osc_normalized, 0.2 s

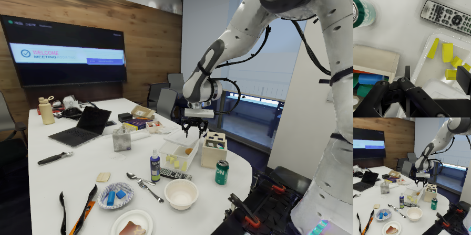R 559 -72 225, 0 2 -100, 68 73 2, 66. Camera 43 505 609, 71 -62 -34, -65 -76 3

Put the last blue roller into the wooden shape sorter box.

[0.026, 0.159, 0.012, -0.005, -0.004, 0.029, -0.50]
